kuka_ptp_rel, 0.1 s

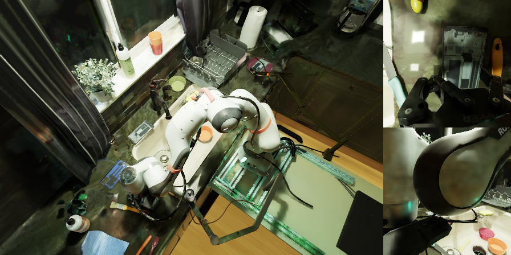R joints 41 37 22 -101 -20 135 59, 584 -314 4, 1 0 -100, 97 25 0, 78. Camera 652 64 1182, -41 -32 -85, -62 79 0

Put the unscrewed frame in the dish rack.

PTP_REL {A1 -0.87, A2 -2.80, A3 0.74, A4 -1.11, A5 1.14, A6 -1.48, A7 -0.46}
GRIP(55.5)
